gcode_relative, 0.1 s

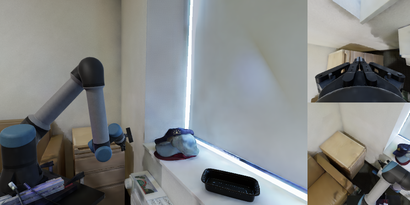R 585 -86 56, 73 33 -60, -37 -54 -75, 1. Camera -382 -807 506, 88 45 -13, 46 -89 2

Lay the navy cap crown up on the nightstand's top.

G91 G1 X-5.9 Y-23.9 Z12.5 A-0.9 B-2.2 C-2.0 S0.0
